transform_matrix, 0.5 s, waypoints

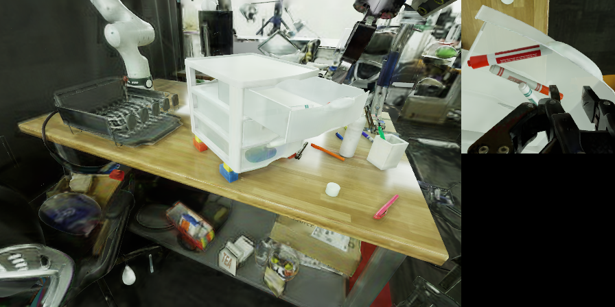R 491 122 331, 5 29 -96, -63 75 20, 26. Camera 177 527 438, 75 -39 -54, -45 -89 2
matrix: -0.779 -0.626 0.046 0.491 -0.589 0.754 0.291 0.122 -0.217 0.199 -0.956 0.331; gripper: 0.026

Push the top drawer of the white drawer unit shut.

matrix: -0.987 -0.135 0.087 0.419 -0.085 0.901 0.425 0.122 -0.136 0.412 -0.901 0.318; gripper: 0.025
